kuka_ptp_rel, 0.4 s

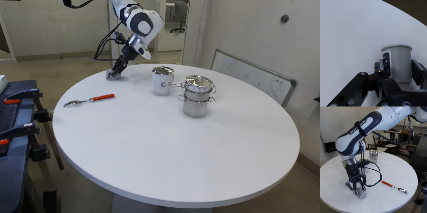R joints 11 63 15 -74 7 103 30, 504 299 25, -62 13 -77, 21 98 0, 42. Camera 311 -599 393, 39 76 -52, 90 -43 6

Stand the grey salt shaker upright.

PTP_REL {A1 -4.98, A2 -15.79, A3 4.75, A4 -26.26, A5 -1.67, A6 28.61, A7 -24.22}
GRIP(2.1)
